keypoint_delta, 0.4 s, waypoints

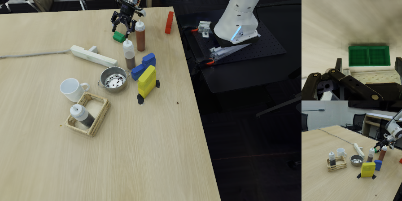R -174 595 714, -40 69 -60, 83 0 -56, 87. Camera 621, 1 89 45, 100 -1 0

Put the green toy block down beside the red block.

R480447467538552566545553562
